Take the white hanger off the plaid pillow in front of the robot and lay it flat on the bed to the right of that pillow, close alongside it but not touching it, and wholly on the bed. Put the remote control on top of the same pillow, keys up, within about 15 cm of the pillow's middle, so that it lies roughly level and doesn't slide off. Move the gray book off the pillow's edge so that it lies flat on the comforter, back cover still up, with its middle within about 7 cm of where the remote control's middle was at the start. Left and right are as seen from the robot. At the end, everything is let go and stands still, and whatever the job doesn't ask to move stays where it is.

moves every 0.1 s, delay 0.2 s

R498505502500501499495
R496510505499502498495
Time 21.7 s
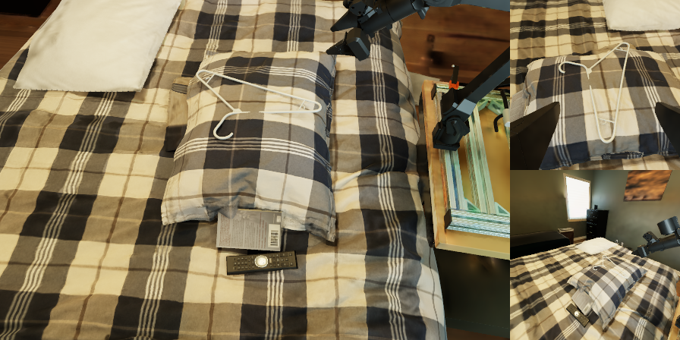C553 R543659462424563518522499598084

R496514506499503498495
R496513506499503498500
R497509504
R496509504500502498490
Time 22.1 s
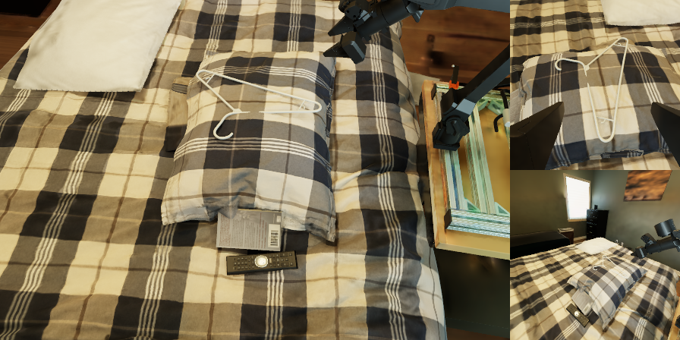C553 R542663463426565519524499597077

R496510505500502498490
R496513507499503498494
R495514507499503498506
R495513506499503498500
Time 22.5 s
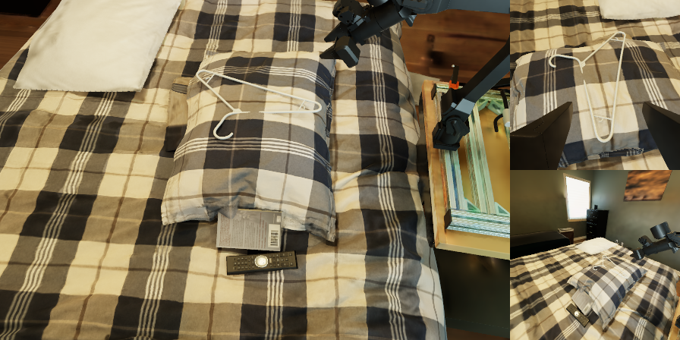C553 R540667465429567521527499596063

R496512505499502498500
R496513506499503498500
R495513506500503498491
R495512505500502498491
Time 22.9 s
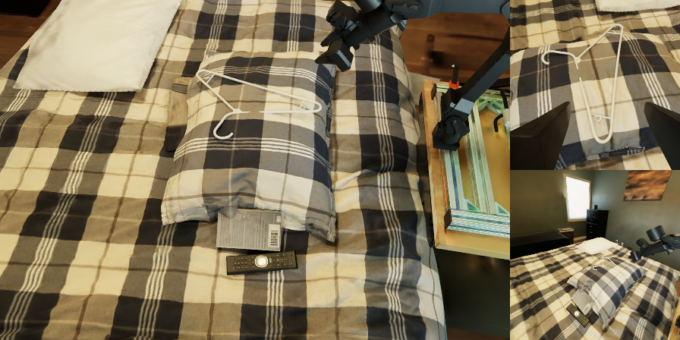C553 R538672467431569522530499595065

R496513506499502498493
R496514506499503497505
R495514505499503497500
R496513505499503498500
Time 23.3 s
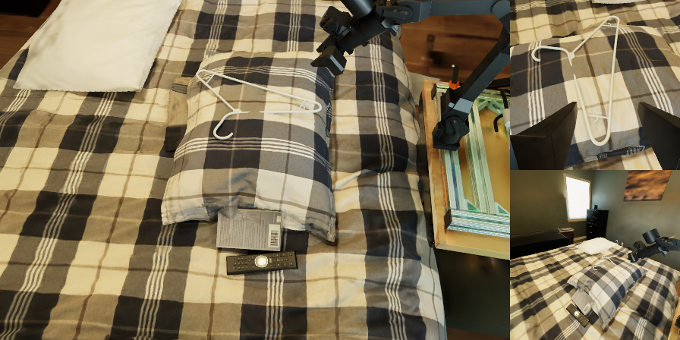C553 R537678469435572524533499594053

R495512506499502498500
R497508504
R497507504500502499491
R496509505500503499491
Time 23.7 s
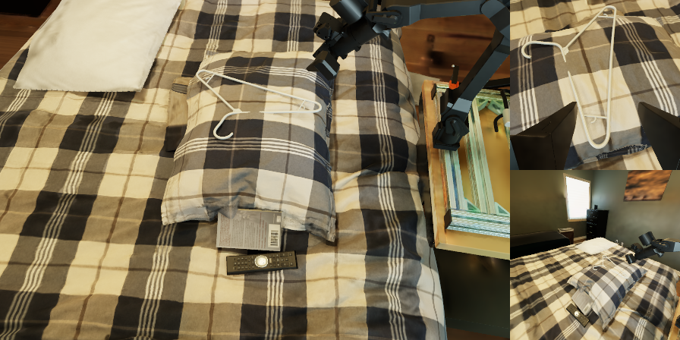C553 R535683471438574525536499593053

R496513506500503498493
R495514506499502497505
R495513506499503497500
R495512505499503498500
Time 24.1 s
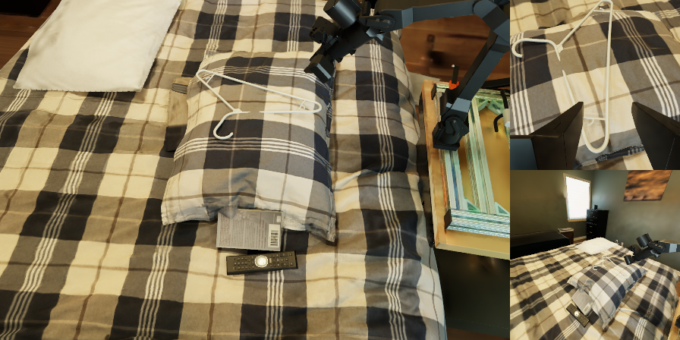C553 R534687473440576526539499592042

R495513505499503498500
R497508503
R497508503500501499496
R496509505
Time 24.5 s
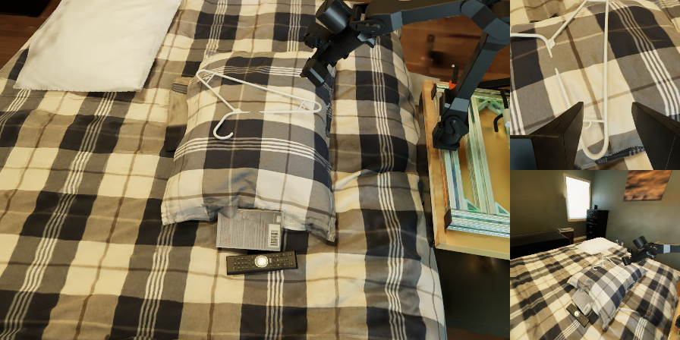C553 R532692474444578527542499591042

R495513505500502499500
R495513505500502498500
R495513505499502498500
R495511505
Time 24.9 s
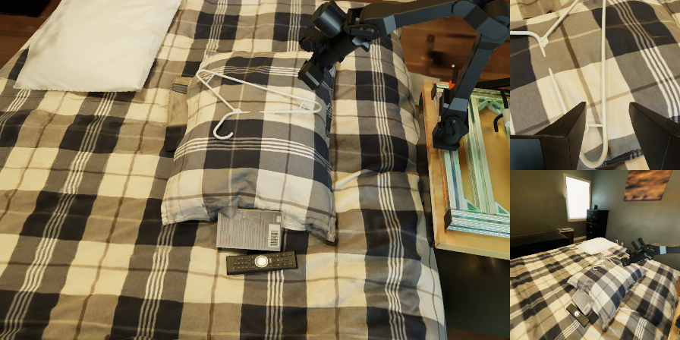C553 R530696476446579528544498590037

R494511504
R495512504
R496511503
R496509503
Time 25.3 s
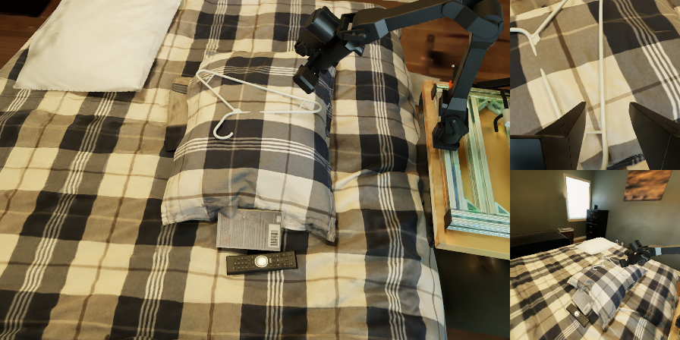C553 R528701478447580529545498589037

R496508504
R497508503
R498506502
R497505502
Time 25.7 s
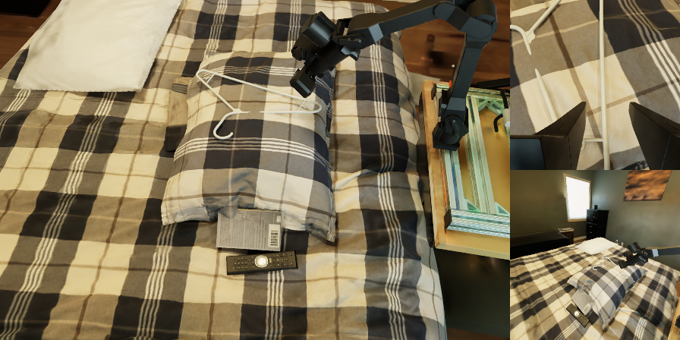C553 R527705479447580529546498589037

R497505502
R498506502
R497504501
R498504502
